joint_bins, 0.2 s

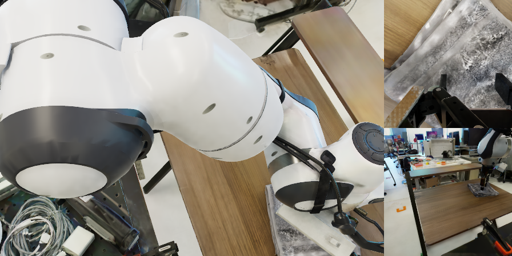R joints -13 55 2 -92 -2 146 -44, 660 -124 28, 0 1 -100, -55 83 1, 64. Camera 337 -319 862, 15 50 -85, 96 -29 0

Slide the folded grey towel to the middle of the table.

131 125 128 125 128 128 131 186
